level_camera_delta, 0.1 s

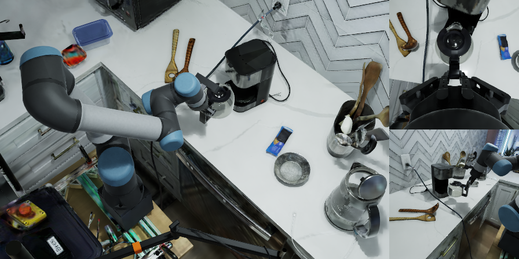R 34 1498 993, 21 94 28, 79 0 -61, 25. Camera 1645, 0 85 52, 100 0 0

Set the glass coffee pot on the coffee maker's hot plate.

R491502517500510500475
